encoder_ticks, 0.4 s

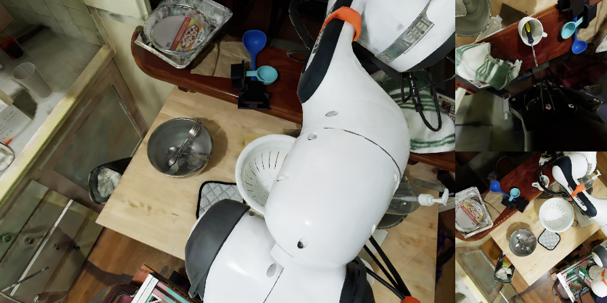R joints 0 28 -4 -64 15 121 5, 817 9 425, 47 18 -86, 14 95 28, 0. Camera 194 41 897, 37 21 -90, 51 -86 0
2050,2370,2004,1317,2223,3425,2100,0

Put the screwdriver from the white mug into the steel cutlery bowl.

2081,2310,1996,1176,2181,3519,2091,52
